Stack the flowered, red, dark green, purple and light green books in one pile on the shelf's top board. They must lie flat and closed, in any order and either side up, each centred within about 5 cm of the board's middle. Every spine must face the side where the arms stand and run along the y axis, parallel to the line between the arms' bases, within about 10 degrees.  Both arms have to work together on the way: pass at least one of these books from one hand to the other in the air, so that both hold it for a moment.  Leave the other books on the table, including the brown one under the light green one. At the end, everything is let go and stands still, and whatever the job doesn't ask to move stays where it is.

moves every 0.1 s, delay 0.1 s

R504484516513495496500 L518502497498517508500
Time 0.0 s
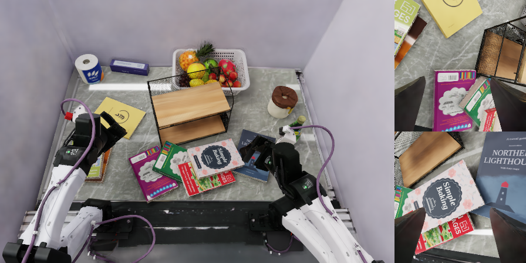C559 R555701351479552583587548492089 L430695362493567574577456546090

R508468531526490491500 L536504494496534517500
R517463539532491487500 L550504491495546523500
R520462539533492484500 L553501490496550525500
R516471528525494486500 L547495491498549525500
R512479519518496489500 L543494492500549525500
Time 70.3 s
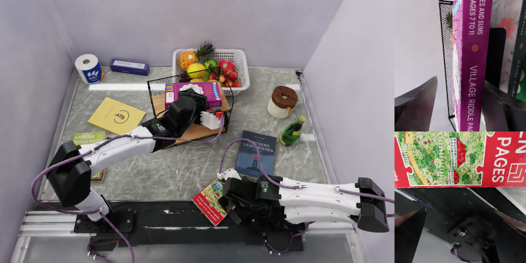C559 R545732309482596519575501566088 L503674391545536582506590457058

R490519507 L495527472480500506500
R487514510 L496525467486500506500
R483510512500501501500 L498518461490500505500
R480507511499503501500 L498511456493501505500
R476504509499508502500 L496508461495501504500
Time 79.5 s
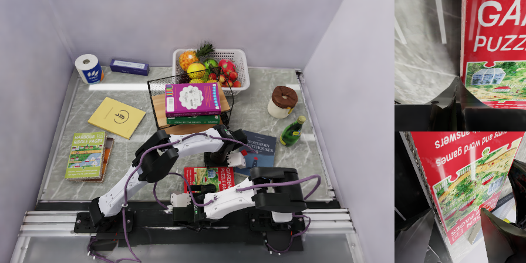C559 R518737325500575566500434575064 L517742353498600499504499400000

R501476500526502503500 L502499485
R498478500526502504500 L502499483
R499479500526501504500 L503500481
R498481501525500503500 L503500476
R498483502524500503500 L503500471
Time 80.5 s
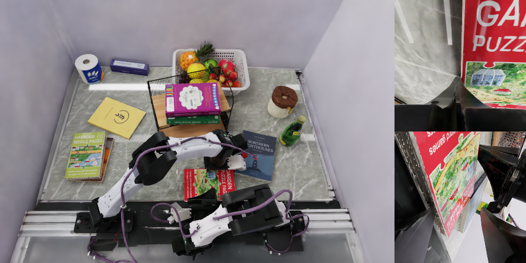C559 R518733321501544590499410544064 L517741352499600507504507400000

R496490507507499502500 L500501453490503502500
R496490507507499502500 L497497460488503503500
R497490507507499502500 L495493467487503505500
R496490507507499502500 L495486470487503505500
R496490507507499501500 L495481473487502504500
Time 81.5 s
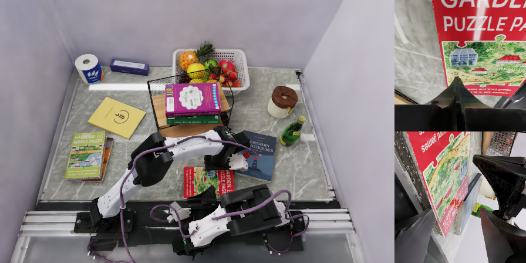C559 R517731323499538592500408538065 L517734347498600500503500400000

L500494495498501501500
L501492495499501500500
R500502498 L502493496
R500502499 L500495494
R500502499 L500496495
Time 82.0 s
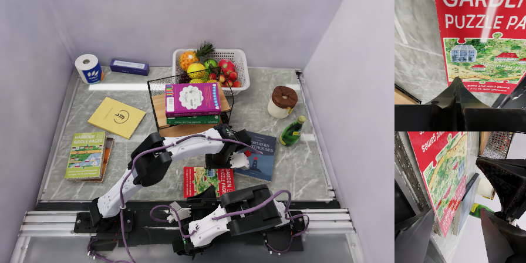C559 R517730323499537593499407537065 L518731348499600500503500400000

L499499494
R500502499 L498501494
R500502499 L498501494
L498501494
R500502499 L499501495
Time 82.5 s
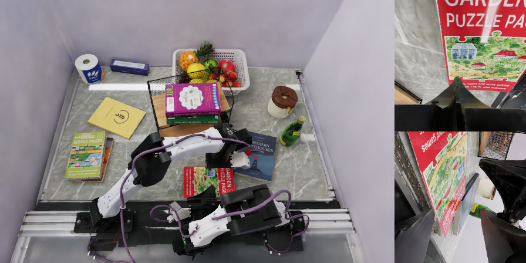C559 R517730323499537593499407537065 L518730348499600500503500400000

L499501495
L500502496
L501502497
L501502497
L501502498
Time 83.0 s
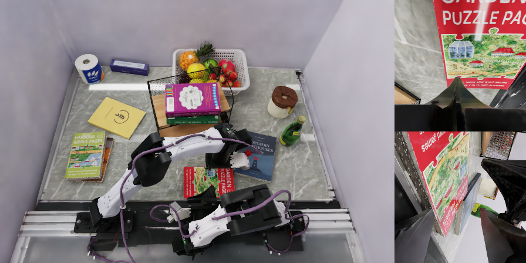C559 R517731323499538593500407538065 L518730347498600499503499400000

hold
hold
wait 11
R501501493495500498500 L499505516500501499500
R502503485490500497500 L499509531
R499506485481499498500 L502516539
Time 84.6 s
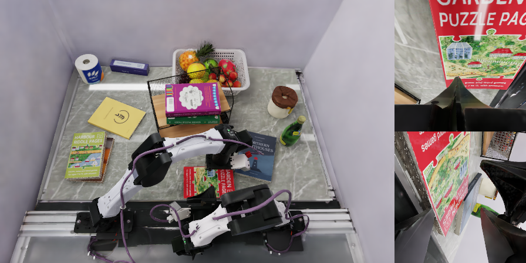C559 R517731323499538592500408538065 L518730346498600499502499400000

R496509487475498499500 L502521542501499498500
R495510492471497499500 L499524529
R496512497469497497500 L500524515
R498514502470497496500 L502518506
R498514501470496496500 L501515502
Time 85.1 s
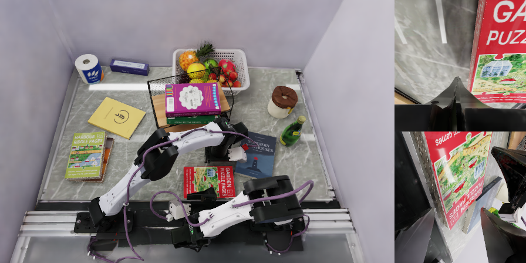C559 R517731320498561579501421561065 L518738357497600498503498400000

R497516500476496498500 L500512499501500499500
R496516500481497500500 L501507498
R495519501488498501500 L502503496
R496520502493498501500 L502501493
R496519503496498501500 L502501489
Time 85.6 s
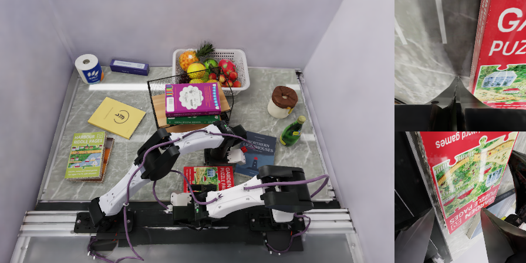C559 R518734324500579561500439579065 L518742357498600498503499400000

R497518505 L502501485
R498517504498499499500 L502501481
R500516504 L502501479
R500514501 L501501481
R501512499 L501501483498499499500
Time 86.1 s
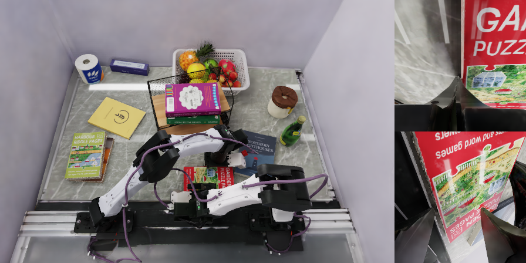C559 R517737325498580560500440580065 L518742354497600501501501400000

R501511499 L501501486497498499500
R501510499 L501501487497498499500
R501510499 L501501488497499499500
R501510499 L501501488497499499500
R501509499 L501501488497499499500
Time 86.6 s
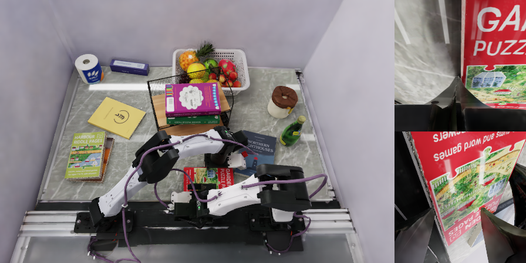C559 R518738325498581559499441581065 L518742353497600501501501400000

R500506499 L501501488497499499500
R499503499 L501501489
R499501500 L501501491
L500501493
L500501494
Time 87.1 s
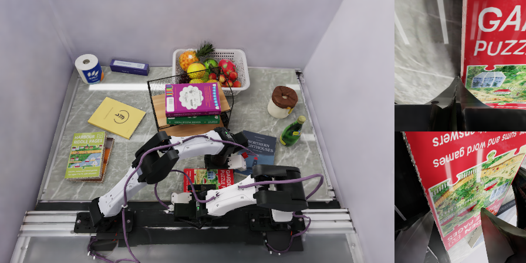C559 R518740325499581559498441581064 L518742351498600501502501400000

L500501494
L500501494
L500501495
L500501495
L500501495
R502492501508503500500 L500500494
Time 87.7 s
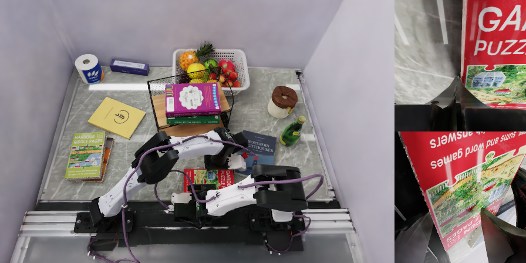C559 R518740325499581559497441581064 L518742351498600500502500400000

R504483502517504501500 L500499494
R504478500523504501500 L501499493
R503474500527502501500 L501499492
R500471500527501502500 L501499492
R499470502528501503500 L501499492
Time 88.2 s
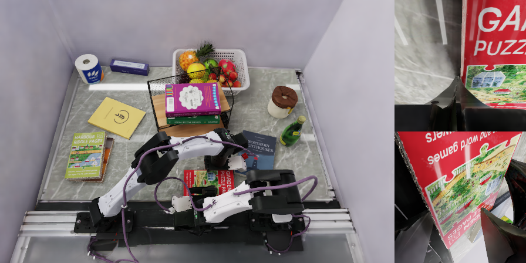C559 R519738324501572569499431572064 L518742350498600500502500400000

R498469503529501503500 L500499492
R498468504530500503500 L501499492
R497470505530498502500 L501499488500499500500
R496471506529497502500 L502500484
R495473507525496501500 L501500479
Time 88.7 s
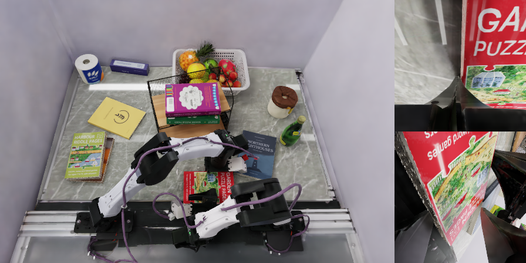C559 R519737322502556583502417556065 L518742349498600500502500400000

R495476508521496501500 L503500475
R495479507516496500500 L502500472
R495481505512496500500 L501500475
R495482503509496500500 L499500483497500500500
R495482503508496500500 L497499490498500501500
